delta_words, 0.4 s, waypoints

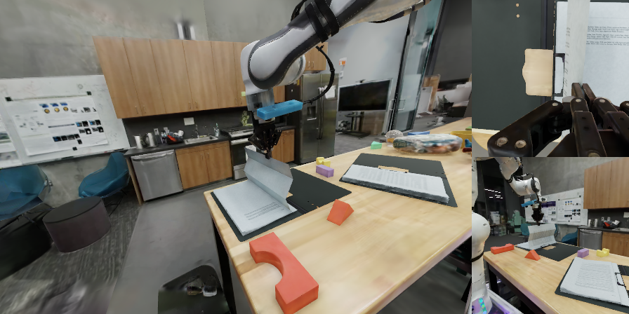R 99 178 552, 11 99 3, -90 11 -42, 2. Camera 369, -3 30 95, 100 10 0

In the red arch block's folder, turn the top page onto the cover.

R right 36 down 6 away 4 tipnear 1 tipleft 4 close 1
